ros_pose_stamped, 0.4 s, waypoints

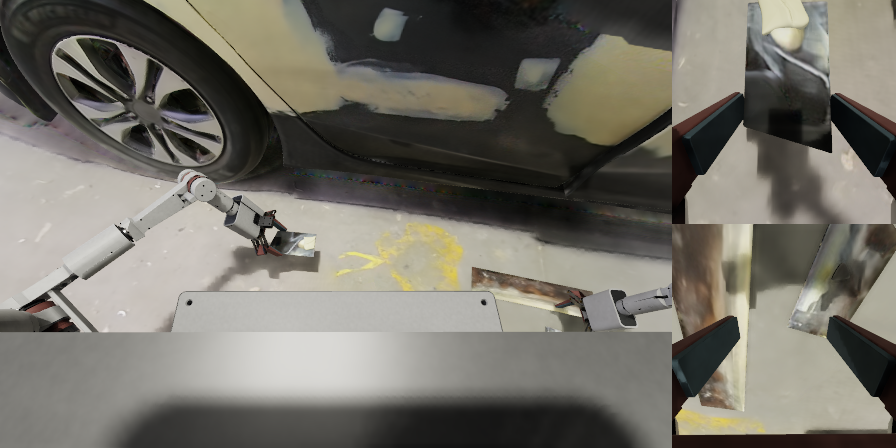R 300 -627 49, 4 9 -100, -100 3 -4, 75. L 508 158 126, -5 -49 -87, -100 10 0, 71. Base. Camera 115 1 958, 48 0 -88, 0 -100 0
right_pose: {position: {x: 0.2999, y: -0.6273, z: 0.0486}, orientation: {x: -0.696, y: 0.716, z: 0.017, w: 0.046}}
right_gripper: {position: 0.0747}
left_pose: {position: {x: 0.5078, y: 0.1579, z: 0.1263}, orientation: {x: 0.649, y: -0.717, z: 0.171, w: 0.190}}
left_gripper: {position: 0.0707}
base: {forward: 0.0000, left: 0.0000, turn_left: 0.000}

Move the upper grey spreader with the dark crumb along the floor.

right_pose: {position: {x: 0.2497, y: -0.6569, z: 0.0301}, orientation: {x: -0.573, y: 0.820, z: -0.001, w: 0.004}}
right_gripper: {position: 0.0759}
left_pose: {position: {x: 0.5261, y: 0.0870, z: 0.0865}, orientation: {x: 0.636, y: -0.727, z: 0.170, w: 0.193}}
left_gripper: {position: 0.0300}
